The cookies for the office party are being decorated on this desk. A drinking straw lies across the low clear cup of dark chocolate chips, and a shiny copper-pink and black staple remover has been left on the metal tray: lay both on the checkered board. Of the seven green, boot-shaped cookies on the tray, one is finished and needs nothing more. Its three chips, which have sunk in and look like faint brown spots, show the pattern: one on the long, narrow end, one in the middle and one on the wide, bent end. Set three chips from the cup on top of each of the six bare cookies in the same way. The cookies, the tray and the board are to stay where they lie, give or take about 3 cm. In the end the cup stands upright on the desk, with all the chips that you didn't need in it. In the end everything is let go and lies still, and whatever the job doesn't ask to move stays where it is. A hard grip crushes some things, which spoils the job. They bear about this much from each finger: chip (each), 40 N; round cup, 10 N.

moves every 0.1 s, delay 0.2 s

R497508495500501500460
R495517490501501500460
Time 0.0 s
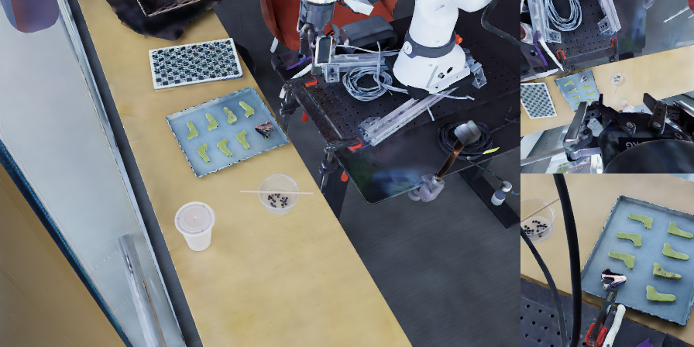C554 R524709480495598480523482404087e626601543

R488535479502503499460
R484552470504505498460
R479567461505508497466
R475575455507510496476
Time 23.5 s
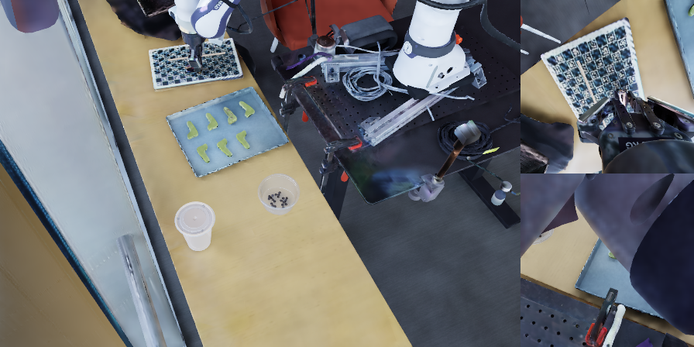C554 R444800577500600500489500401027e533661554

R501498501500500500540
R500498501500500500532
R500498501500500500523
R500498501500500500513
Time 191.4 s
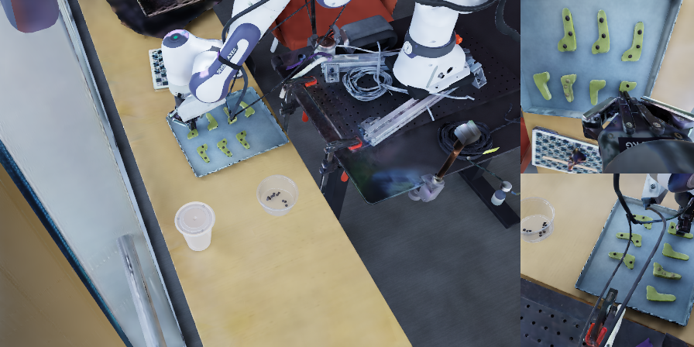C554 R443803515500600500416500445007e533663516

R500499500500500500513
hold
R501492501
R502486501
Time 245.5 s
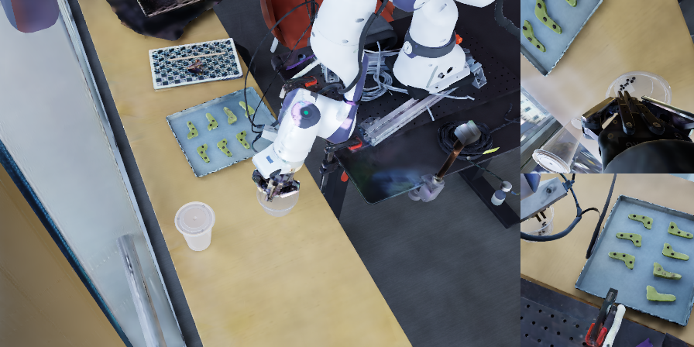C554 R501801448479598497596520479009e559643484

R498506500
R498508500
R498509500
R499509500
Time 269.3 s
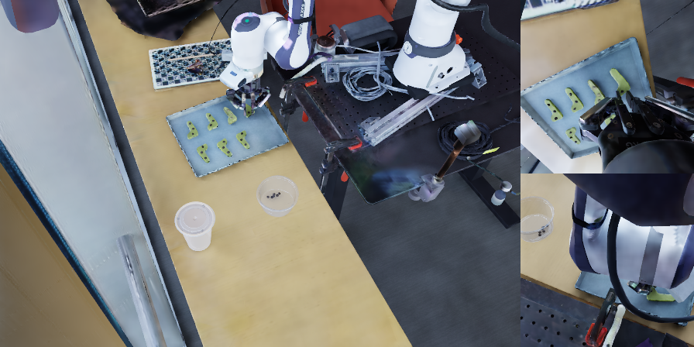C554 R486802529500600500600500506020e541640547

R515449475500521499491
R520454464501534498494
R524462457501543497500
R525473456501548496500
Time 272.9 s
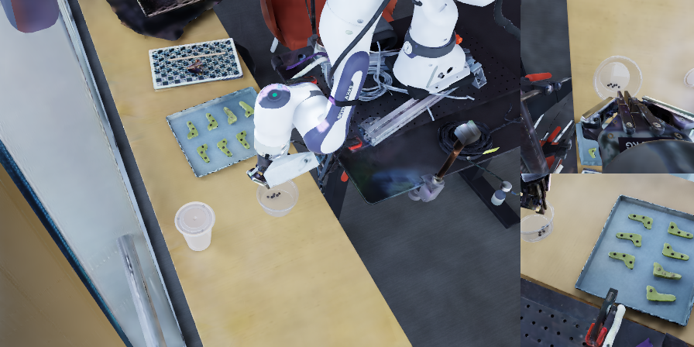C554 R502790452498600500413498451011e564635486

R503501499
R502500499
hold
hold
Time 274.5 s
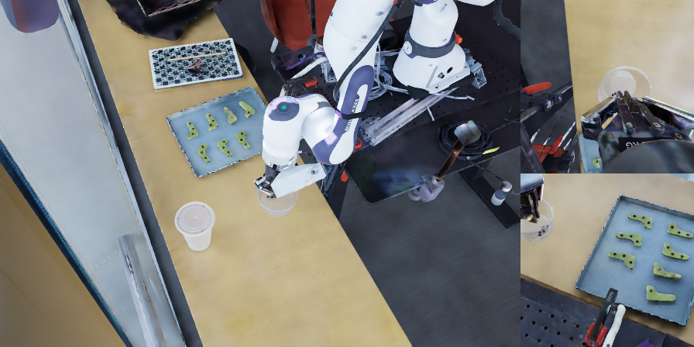C554 R507798450496600501412497453011e564640482

R493509499499499503500
R494505498
R494502498
R495501498
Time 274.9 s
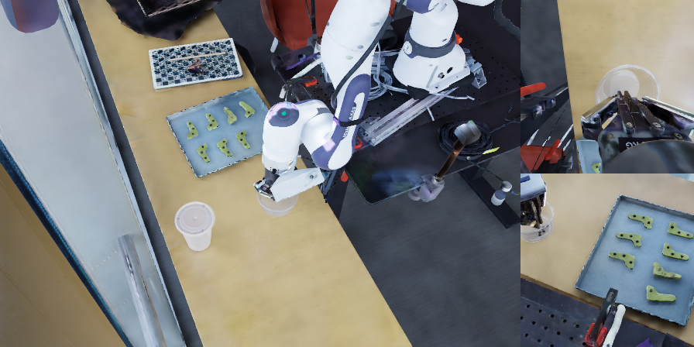C554 R506802450496600501412497454011e563643480

R495503499
R496504499
R497506500
R497506500
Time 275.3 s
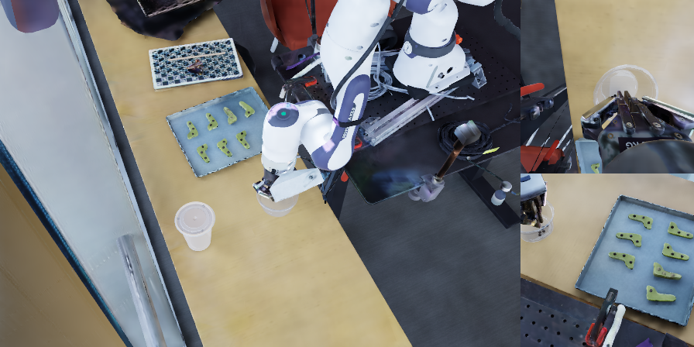C554 R505802450495600501412496453011e562644480

R497505500
R497503500
R497502499
R497502499
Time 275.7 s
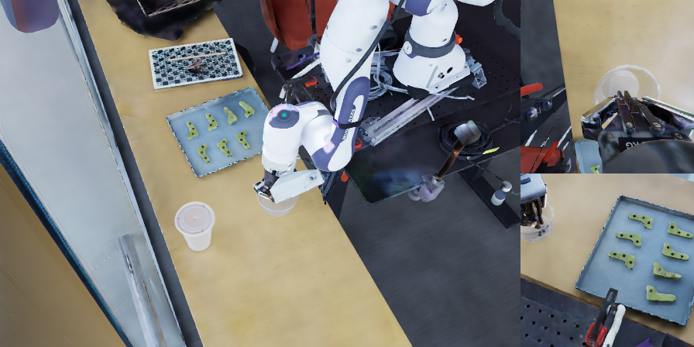C554 R505803450495600501412496453011e562644480

R498503500
R498504500
R499504501
R498504501
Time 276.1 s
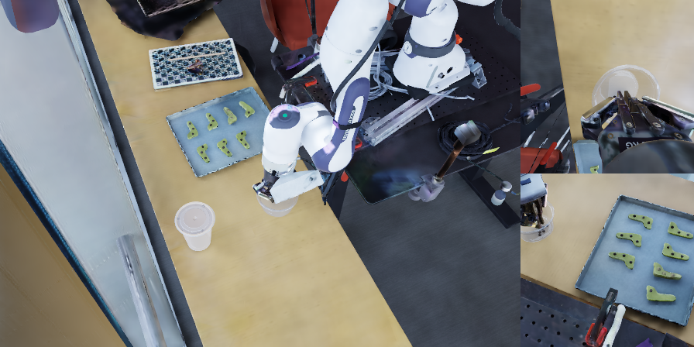C554 R505804450494600500412495453011e562645480

R498503502
R498502503
R498501502
R499501502
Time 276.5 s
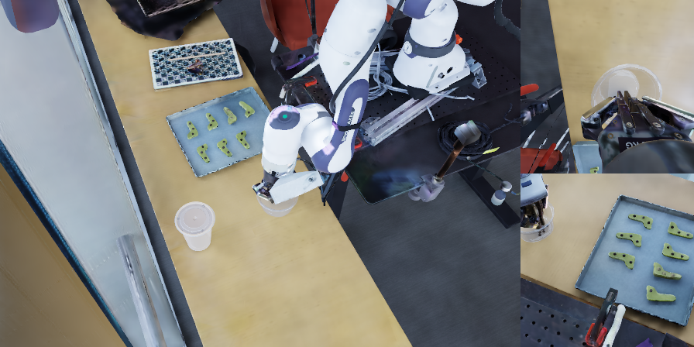C554 R504805450493600501412494454011e561646480

hold
R500502500
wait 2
R500502500500499500490
R500502501500499500489
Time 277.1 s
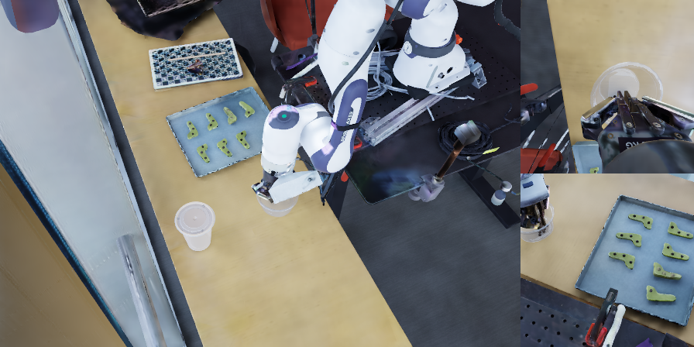C554 R504805450493600500412494454011e561646480

R500502501500499500492
R500502501500499500495
R500502501500500500495
R500502501500500500495
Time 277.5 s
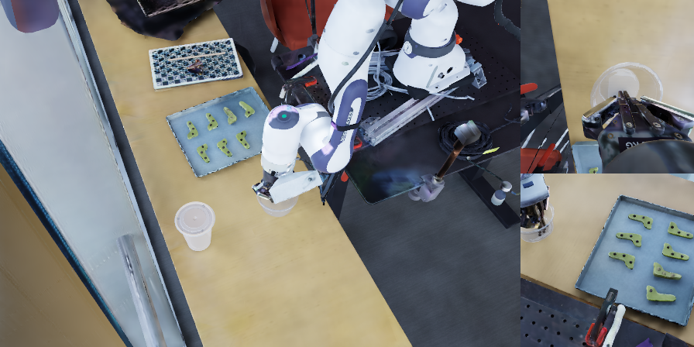C554 R504805450493600500412494453006e561646480

hold
hold
hold
hold
R500501501
hold
R500500501
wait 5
R502493501
R503486500
R504473500
R504460499
R502439511
R503423524
R503432547502488498495
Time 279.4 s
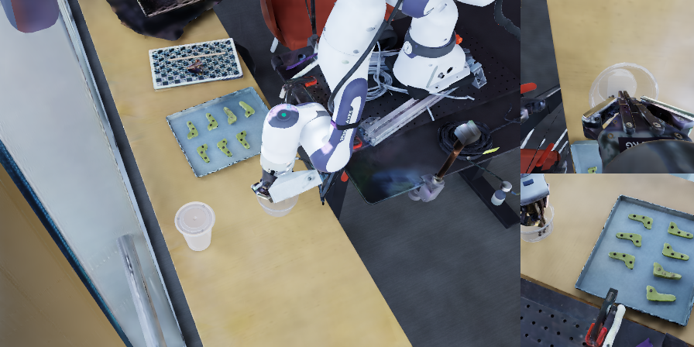C554 R502801449492600499412492453006e562643482

R503448564503475497495
R505466569503464496495
R504479567503457496494
R503484556502454497495
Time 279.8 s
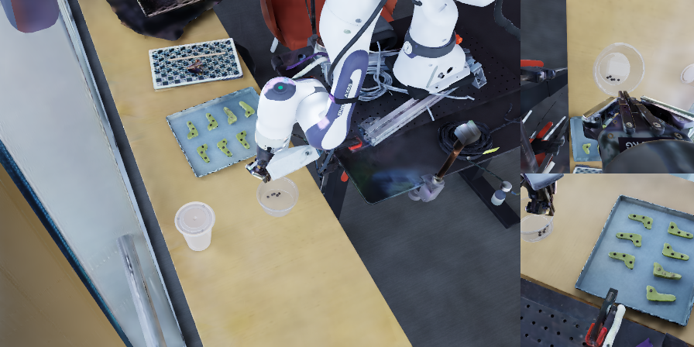C554 R498789463492600499422493437006e562633490

R502485547502452499495
R503485540501451499495
R503484536501451499495
R502484535501451500495
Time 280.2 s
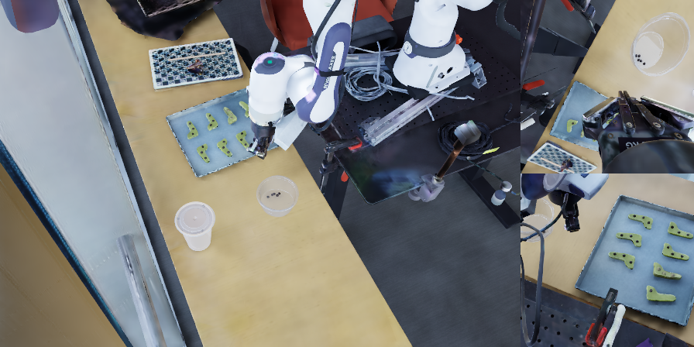C554 R496789479495600499460497409006e555630503

R501484536501451500495
R501484537502451500495
R501484537502451500495
R501484537502451500495
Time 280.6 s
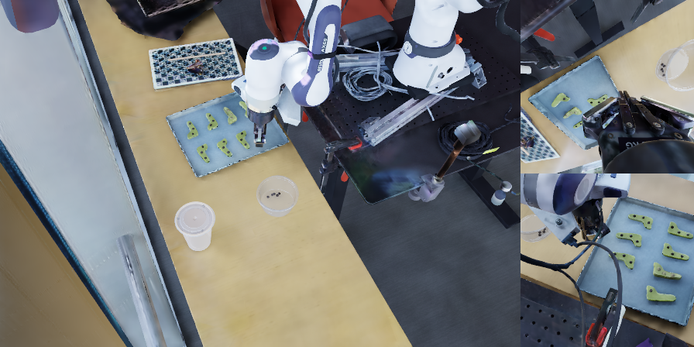C554 R494789489497600497508497400006e551629514

R501485537502450500495
R501485539503450500494
R501486540504451500495
R501487542504451499495
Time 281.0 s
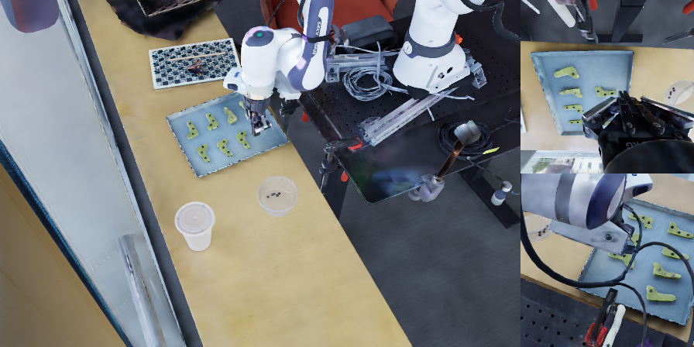C554 R491789500497600495555498417006e548629526

R502488543505451499495
R500489546505450499495
R497490549505450499495
R494493557505451499495
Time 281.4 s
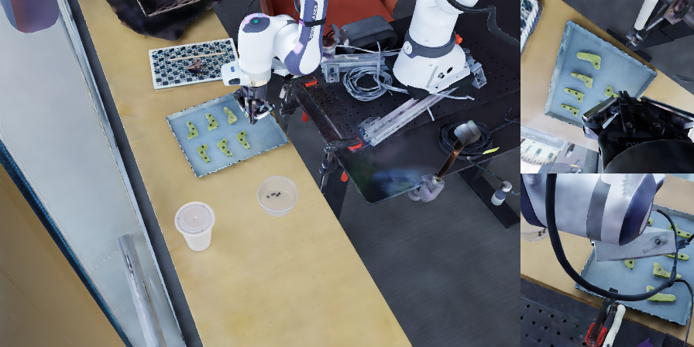C554 R490789511498600495588499453006e547629537

R491497563505452499495
R490511563505467499495
R490525559504480499495
R494531539503490498495
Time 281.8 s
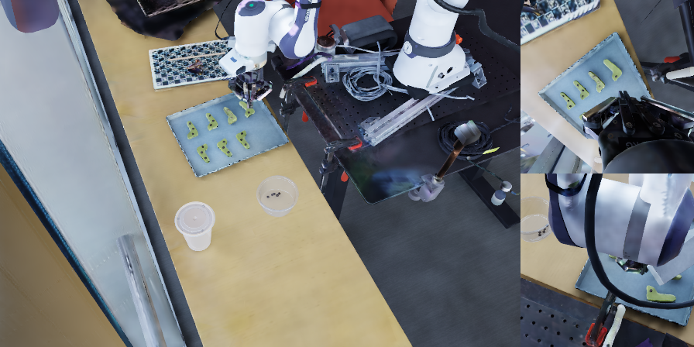C554 R487788528499600497600501497006e547631549

R497533522503494498495
R498525508503496499495
R497516503503497500495
R496506503503498501495
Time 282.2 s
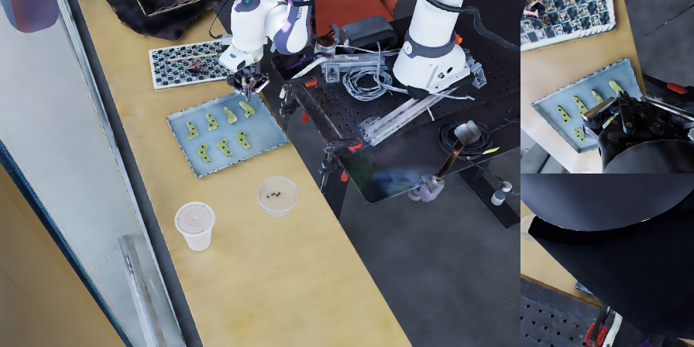C554 R486798537501600497600499504006e544637556

R496500505504498501495
R497496506504498501495
R498495507504498501495
R500496507504499501495
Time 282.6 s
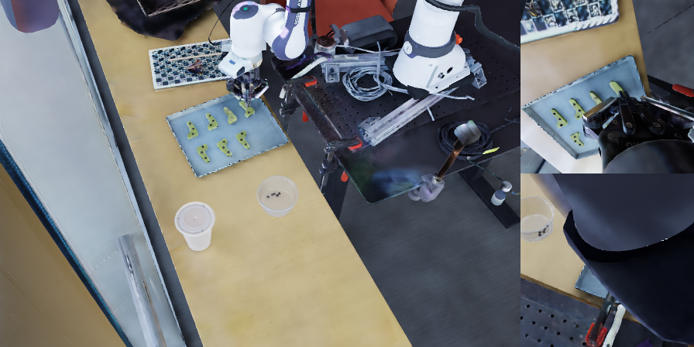C554 R486801536501600496600499504006e542641556

R500497507504499501495
R500498505504499501495
R500499503503500501495
R500499503
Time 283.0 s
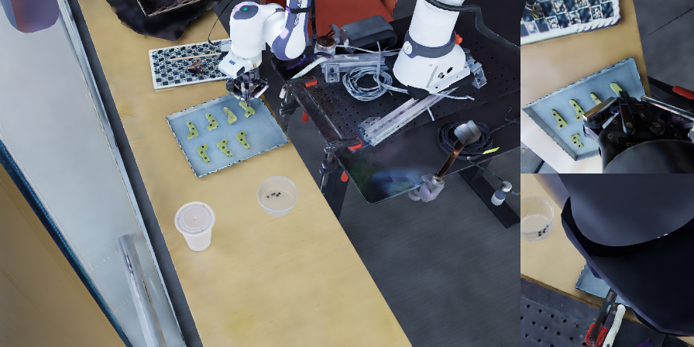C554 R485801537501600497600499506006e542641555

R500499503
R500498503
R499498503
R499499502
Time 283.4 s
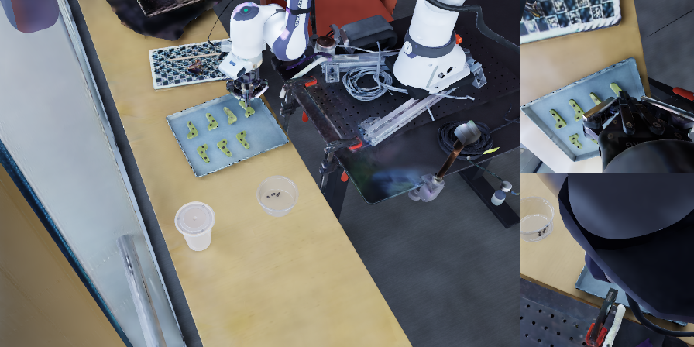C554 R486802538501600498600499506006e542641554

R500500501
hold
hold
hold
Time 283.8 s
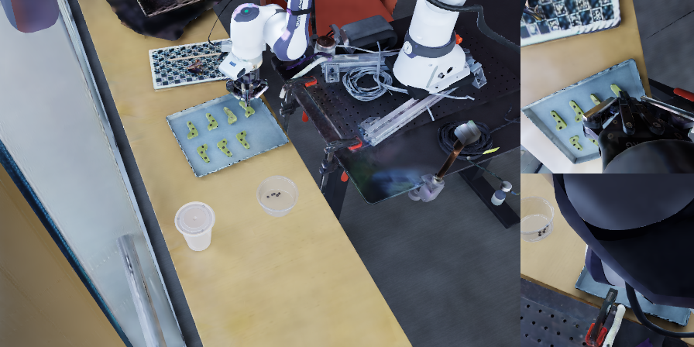C554 R485802538500600499600500505006e541641554

hold
hold
R500500500
R500502500
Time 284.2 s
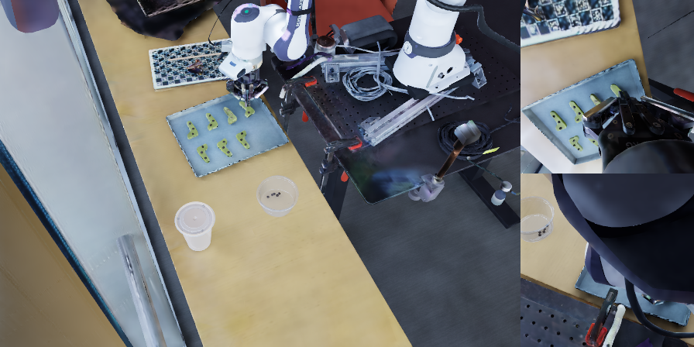C554 R485802538500600500600500505006e541641553

hold
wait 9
R500500500500500500515
R500500500500500500515
R500500500500500500513
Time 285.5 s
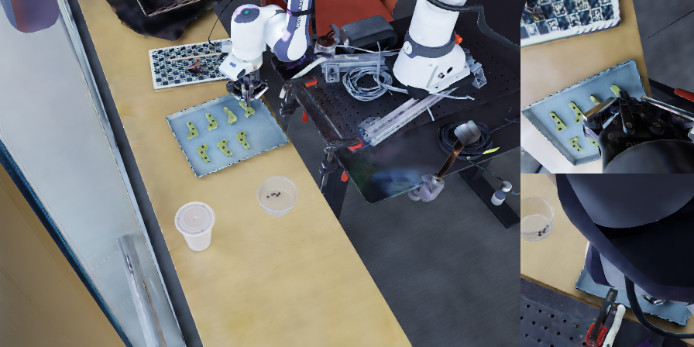C554 R485803538500600500600500505006e541641553

hold
R501493500
R502486500
R502476499
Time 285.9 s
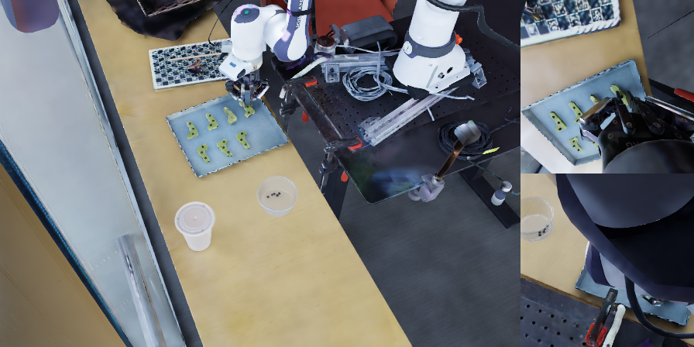C554 R485803538500600500600500505020e541641553

R503466497
R509453480500500499489
R518445464500501498489
R528452443501502497493
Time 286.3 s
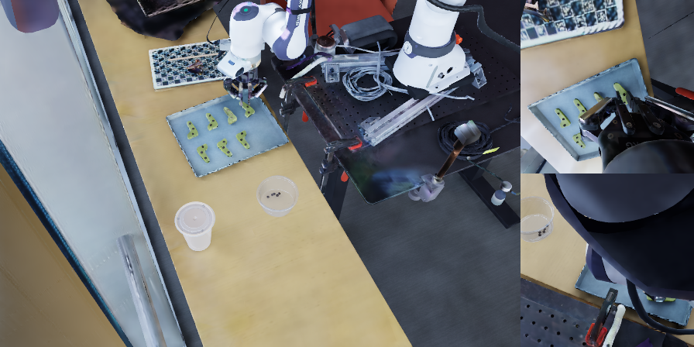C554 R483798536498600499600502506016e543638552

R535461428501503496500
R539474420502503496500
R539484416503504496500
R537489418503505496500
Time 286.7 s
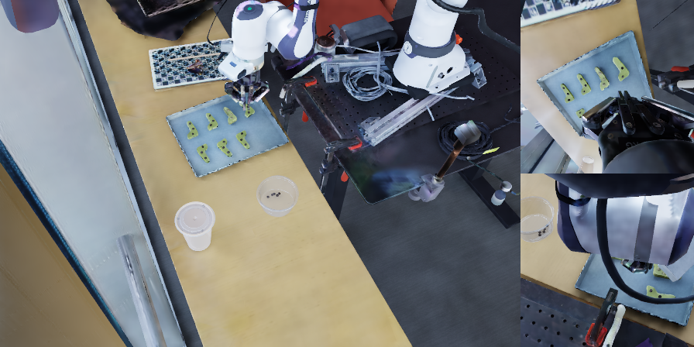C554 R487788516497600497600503504009e546631544

R534491420503505497500
R531491424503505498500
R529491426503505498500
R525491426504505498500
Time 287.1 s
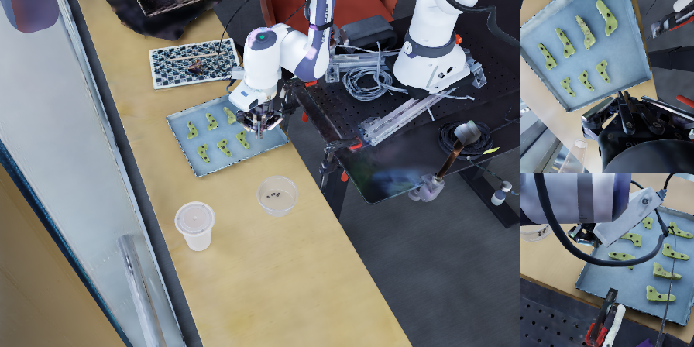C554 R497788487499600497600501501009e547629529

R522492425504504498500
R519495433503503498500
R516500441503502498500
R511507461502502498500
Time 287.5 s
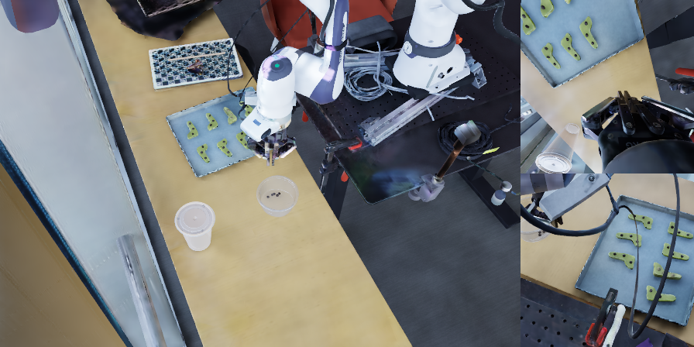C554 R504786462499600498600501499009e549630516

R507512475502502498500
R503514490502502497500
R501514499502502497500
R499510503503502498500
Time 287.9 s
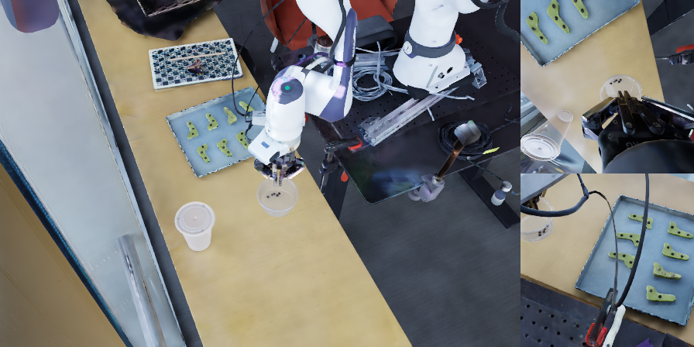C554 R507787450499600498600501498009e550632509

R499507504502501498500
R500503503
R501501502
R501500502
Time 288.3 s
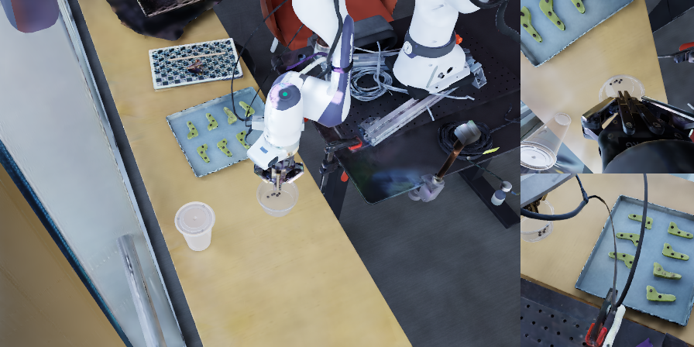C554 R507790450499600498600500497009e549635508

R501499502
R501499502
R501499503
R502499503
R502499502
R502499501
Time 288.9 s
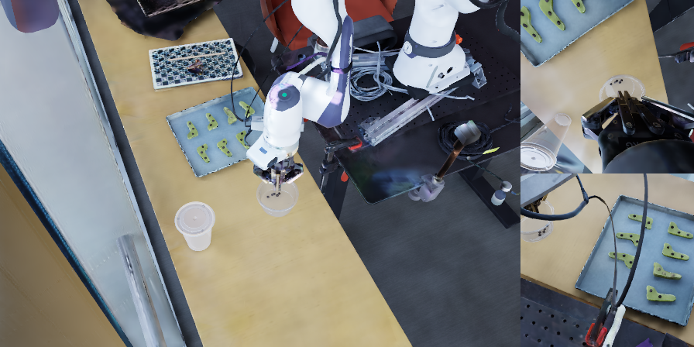C554 R507791451500600499600500497009e548635508

hold
hold
hold
hold
